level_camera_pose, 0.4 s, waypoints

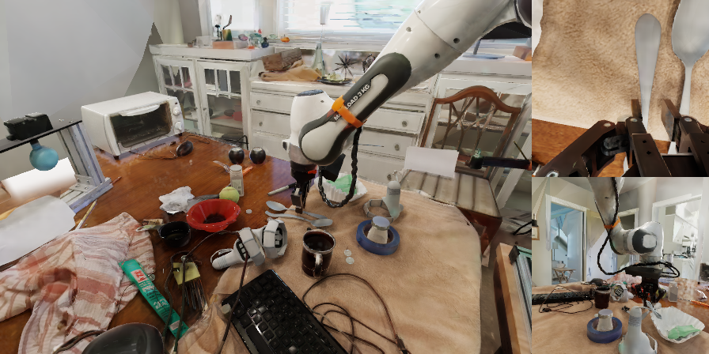R 99 503 659, 0 100 0, -40 0 -92, 22. Camera 528, -1 51 86, 100 1 0
R525626415500600500460500408022

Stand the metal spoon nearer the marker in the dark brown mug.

R524629416500600500459500409020
